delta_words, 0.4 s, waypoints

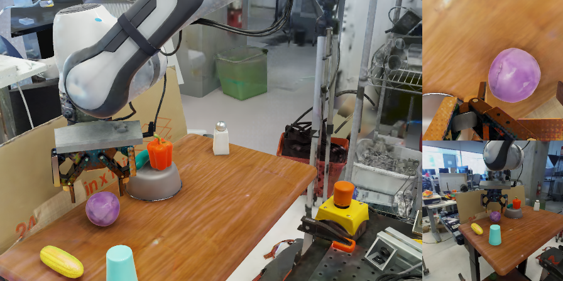R -208 508 801, -2 100 1, -96 -1 -29, 81. Camera 559, 0 44 90, 100 0 0

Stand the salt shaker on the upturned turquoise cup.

R right 38 up 107 away 39 tipnear 1 cw 1 tipright 1 close 32
